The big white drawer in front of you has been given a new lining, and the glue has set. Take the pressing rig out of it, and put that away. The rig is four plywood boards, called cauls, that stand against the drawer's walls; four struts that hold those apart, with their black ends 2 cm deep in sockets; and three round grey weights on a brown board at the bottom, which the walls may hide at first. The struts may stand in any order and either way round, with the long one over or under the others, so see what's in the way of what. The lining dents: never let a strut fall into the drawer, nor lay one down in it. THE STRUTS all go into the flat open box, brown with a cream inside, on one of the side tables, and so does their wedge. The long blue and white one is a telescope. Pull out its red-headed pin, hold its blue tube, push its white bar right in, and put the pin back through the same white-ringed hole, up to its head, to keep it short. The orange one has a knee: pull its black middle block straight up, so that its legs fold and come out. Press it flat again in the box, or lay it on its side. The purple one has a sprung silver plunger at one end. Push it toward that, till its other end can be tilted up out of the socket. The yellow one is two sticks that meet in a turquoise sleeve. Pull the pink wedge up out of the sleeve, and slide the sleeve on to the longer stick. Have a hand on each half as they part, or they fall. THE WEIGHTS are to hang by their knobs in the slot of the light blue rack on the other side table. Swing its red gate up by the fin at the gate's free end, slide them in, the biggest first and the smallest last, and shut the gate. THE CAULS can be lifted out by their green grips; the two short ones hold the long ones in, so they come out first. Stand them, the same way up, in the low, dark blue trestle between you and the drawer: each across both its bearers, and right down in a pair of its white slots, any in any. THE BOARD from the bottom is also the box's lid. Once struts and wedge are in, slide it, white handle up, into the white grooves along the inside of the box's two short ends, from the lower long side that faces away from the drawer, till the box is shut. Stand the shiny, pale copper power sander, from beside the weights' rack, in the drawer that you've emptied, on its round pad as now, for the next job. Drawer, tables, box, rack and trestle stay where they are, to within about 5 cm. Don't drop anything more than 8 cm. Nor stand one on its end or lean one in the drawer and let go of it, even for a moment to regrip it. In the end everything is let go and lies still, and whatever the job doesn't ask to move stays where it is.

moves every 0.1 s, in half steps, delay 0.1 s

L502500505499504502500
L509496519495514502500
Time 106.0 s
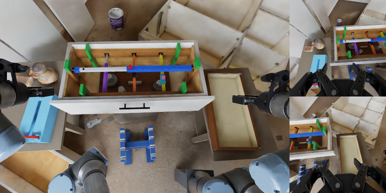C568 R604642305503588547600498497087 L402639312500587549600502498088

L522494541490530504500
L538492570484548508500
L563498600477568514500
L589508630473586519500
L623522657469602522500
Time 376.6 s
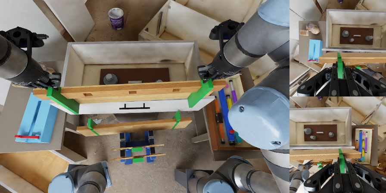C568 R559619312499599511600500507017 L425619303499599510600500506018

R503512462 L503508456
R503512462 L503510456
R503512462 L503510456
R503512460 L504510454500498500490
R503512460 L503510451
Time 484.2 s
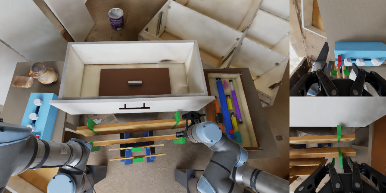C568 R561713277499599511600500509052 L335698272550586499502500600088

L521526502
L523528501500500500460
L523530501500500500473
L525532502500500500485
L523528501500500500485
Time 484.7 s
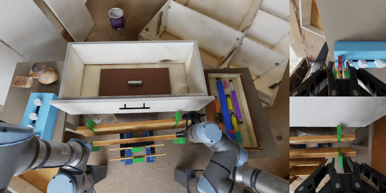C568 R561713277499599511600500509052 L339703272550586499502500600042

L517520501500500500463
L511512500500500500467
L506506500500500500468
L502502501502500501468
L502500501502500501481
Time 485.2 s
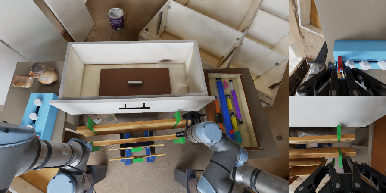C568 R561713277499599511600500509052 L341706272550586499502500600017

L500500500500500500487
L500500500500500500486
L500500500500500500486
L500500500
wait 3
L500500500
L499504502
L499508502
L497510501
L497508501
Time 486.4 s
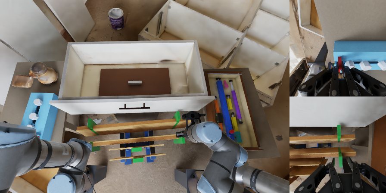C568 R561713277499599511600500509052 L341706272550587499502500600014

L499506502
L500504500501500498514
L499504502501500498513
L499504502501500498513
L499504502501500498513
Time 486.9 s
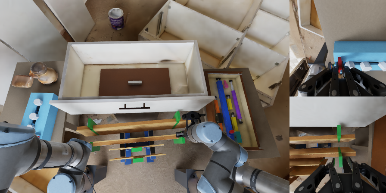C568 R561713277499599511600500509052 L341707273550587499502500600016

L500500500500500500507
hold
hold
hold
hold
hold
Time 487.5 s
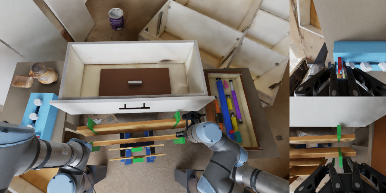C568 R561713277499599511600500509052 L341707273550587499502500600026

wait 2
L494490500
L487480499
L480470501
L477464499
L481470499
L481470499501500498540
L480468501501500498540
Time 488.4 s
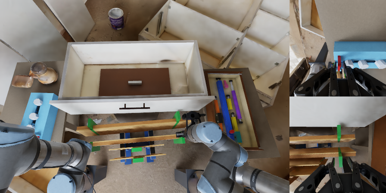C568 R561713277499599511600500509052 L339704273550587499502500600026

L478466500501500498540
L480472501500500500540
L487482501500500500540
L492490499500500500534
L496496498500500500522
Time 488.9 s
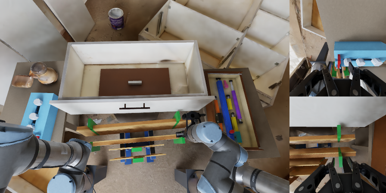C568 R561713277499599511600500509052 L336699273550587499502500600066

L496498498500500500522
L498500499500500500512
hold
hold
hold
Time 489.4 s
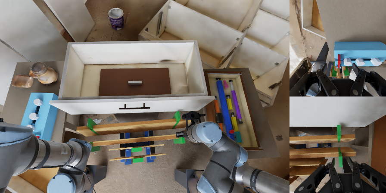C568 R561713277499599511600500509052 L335698273550587499502500600088

R497492503500496500500
R485472511501490498500
R467442527499480497500
R445406544500468496500
R424372564498454495500
R404342579496444494500
R390320593496434494500
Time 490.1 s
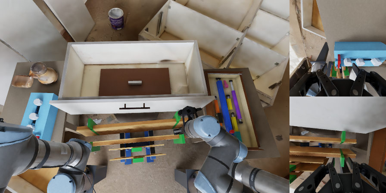C568 R555703282500599510598498521052 L335698273550587499502500600088

R381306604494428493500
R376300611494422493500
R405346588496440494500
R407352589496438494500
R409358588495438496500
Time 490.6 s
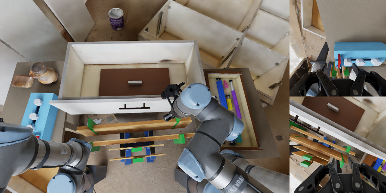C568 R538675297500600508584496554052 L335698273550587499502500600088

R408358592495436496500
R410364593495436496500
R419380586497440497500
R433402572497450497500
R452428554498462499500
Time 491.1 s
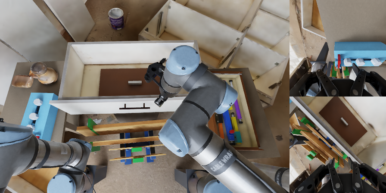C568 R526657309500600506565496576052 L335698273550587499502500600088

R470454535498476499500
R483474519498486499500
R492488510500494500500
R496494505
R498498504
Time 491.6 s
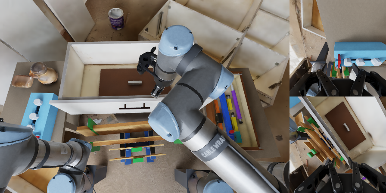C568 R520648315500600505552496585052 L335698273550587499502500600088

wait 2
R490510513500496500500
R461542547498486499500
R424592594498472499500
R386654645496456498500
R400638627496460498500
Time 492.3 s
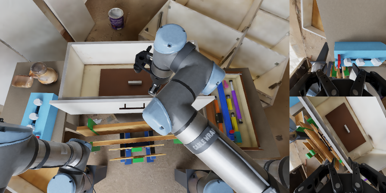C568 R517650318500600505549496587052 L335698273550587499502500600088

R386690656496450498500
R417648617496462498500
R407700641496452498500
R432656606498464499500
R426706625498456499500
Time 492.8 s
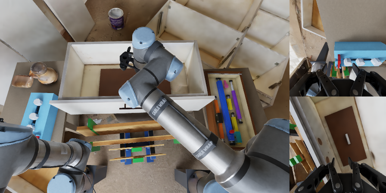C568 R501674339500600503528497596052 L335698273550587499502500600088

R432736632498452499500
R447696606498460499500
R458698597498462499500
R470658572497470501500
R479614550497478501500
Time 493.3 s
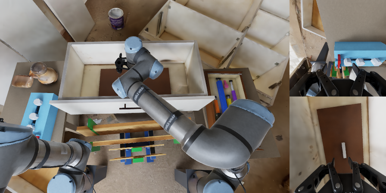C568 R491707359500600502504498600052 L335698273550587499502500600088

R488572530497486501500
R494540515498492499500
R497520507
R498510504
R499504502
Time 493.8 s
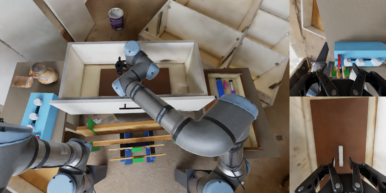C568 R489718364500600501496499600052 L335698273550587499502500600088

hold
hold
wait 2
R503510499500502500492
R503522499500502500492
R504532500500502500492
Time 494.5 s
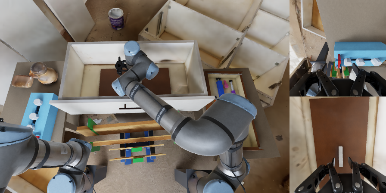C568 R489719364500600500496500600052 L335698273550587499502500600088

R503542499
R502544501
R502542501
R500540500
R500538500
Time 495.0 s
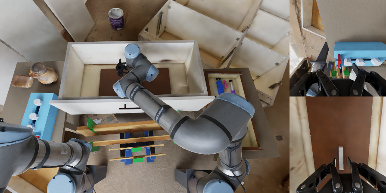C568 R489724364500600500497500600044 L335698273550587499502500600088

R500532500
R500524500500500500460
R500516500500500500460
R501510498500500500460
R501506498
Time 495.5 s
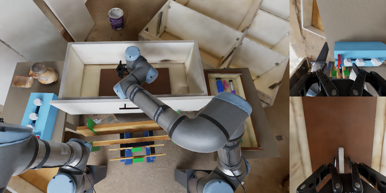C568 R489728364500600500497500600037 L335698273550587499502500600088

R501504498500500500471
R500502500500500500483
R500502500500500500483
R500502500500500500483
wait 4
R501494498
R501486498
R501474498
R501462498
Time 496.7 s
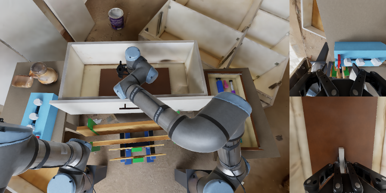C568 R489729364500600500497500600017 L335698273550587499502500600088

R500450500
R497448503
R497458503
R497470503
R497478501
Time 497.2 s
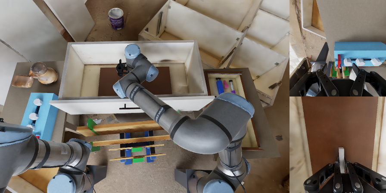C568 R490724364501600500497500600017 L335698273550587499502500600088

R497484501
R499488502
R499492502
hold
hold
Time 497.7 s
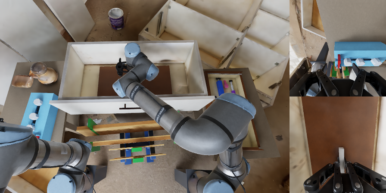C568 R489721364500600500497500600017 L335698273550587499502500600088

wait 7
R501504498
R497488501
R490446509
R482382518
R477312523
R483250521
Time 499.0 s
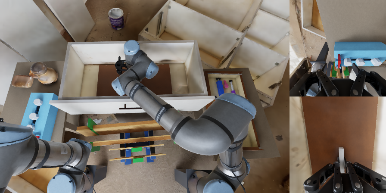C568 R489718364500600500497500600017 L335698273550587499502500600088

R488286514
R499266502
R511264489
R519268480
R522304479
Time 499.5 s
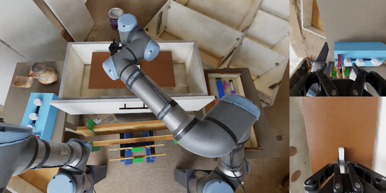C568 R487683367501600500497500600017 L335698273550587499502500600088

R518360482
R514414486
R508452492
R504472495
R503484497
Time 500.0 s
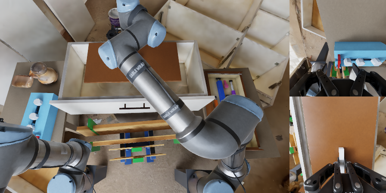C568 R489664365501600500497500600017 L335698273550587499502500600088

R501488498
R501490498
R500494500
hold
hold
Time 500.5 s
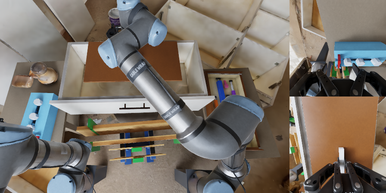C568 R489662364500600500497500600017 L335698273550587499502500600088

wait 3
R515502506500504500490
R556500521500510500490
R622496540500524500490
R703492558500538500490
R788490567500554500490
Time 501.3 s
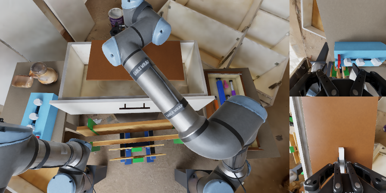C568 R495662367500600500501500600017 L335698273550587499502500600088

R746492554500546500490
R803492543500556500490
R727494527500542500490
R794496511500556500490
R728498503500544500490
